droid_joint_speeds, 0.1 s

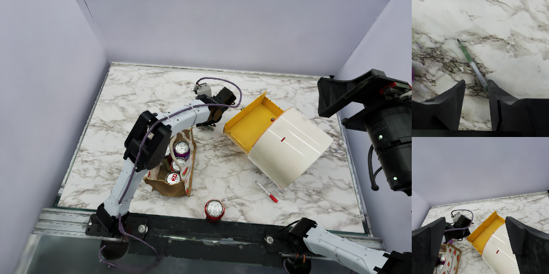R joints 45 56 105 -47 39 14, 218 -235 542, 99 10 2, 10 -96 -28, 90. L joints -38 135 110 -45 -38 -57, 452 51 39, 59 31 -75, 43 -90 -3, 34. Camera -83 5 855, 48 2 -88, 8 -100 2

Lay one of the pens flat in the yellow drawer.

[0.00, 0.00, 0.00, 0.00, 0.00, 0.00, 0.00, 0.01, 0.04, -0.03, 0.07, 0.01, 0.01, 0.62]
